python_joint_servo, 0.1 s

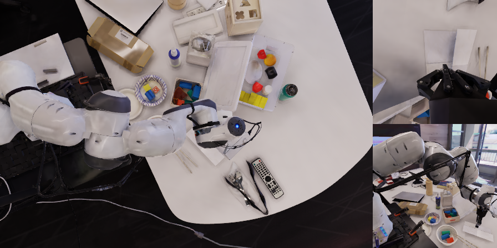R joints -42 67 15 -79 -29 134 -123, 564 -344 45, -16 -3 -99, -93 -33 16, 0. Camera 436 -316 1342, 3 6 -100, 92 -40 0
arm.servo_j([-0.737, 1.172, 0.261, -1.370, -0.513, 2.334, -2.153])
arm.gripper.move(0.000)

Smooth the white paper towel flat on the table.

arm.servo_j([-0.721, 1.209, 0.238, -1.334, -0.535, 2.347, -2.145])
